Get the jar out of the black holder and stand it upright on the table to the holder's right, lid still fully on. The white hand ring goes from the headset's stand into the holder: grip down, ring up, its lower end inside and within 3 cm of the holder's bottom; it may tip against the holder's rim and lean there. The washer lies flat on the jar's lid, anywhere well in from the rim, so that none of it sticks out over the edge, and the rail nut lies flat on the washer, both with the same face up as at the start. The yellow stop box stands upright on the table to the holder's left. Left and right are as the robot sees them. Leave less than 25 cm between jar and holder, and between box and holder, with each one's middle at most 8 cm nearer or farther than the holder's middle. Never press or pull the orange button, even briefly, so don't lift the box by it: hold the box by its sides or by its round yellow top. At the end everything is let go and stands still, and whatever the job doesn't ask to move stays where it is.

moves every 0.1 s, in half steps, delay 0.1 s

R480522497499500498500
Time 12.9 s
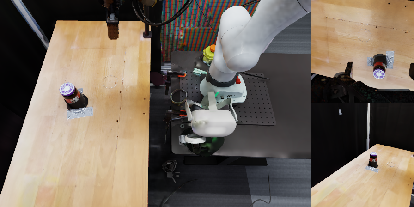C563 R468607370485597518511520403084e597546373

R458544494496500498500
R438562491495500496500
R445554493
R441556491495502496500
R435554493493504498500
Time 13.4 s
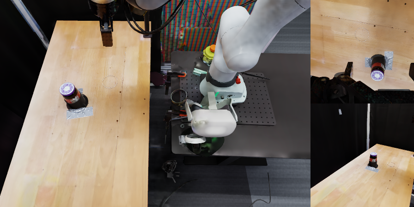C563 R462615369488598517512518402084e590544373

R427556492493504498500
R438540493494504499500
R434544494494504499500
R429546495494504499500
R422554492493504498500
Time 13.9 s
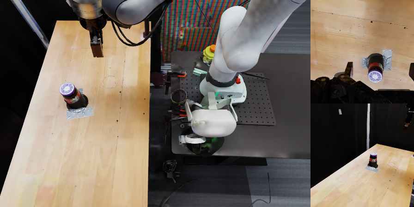C563 R453625368490598514513515402084e578543374

R436542495494504499500
R432546495493504498500
R428548493493504498500
R421554494493506498500
R434542494494506499500
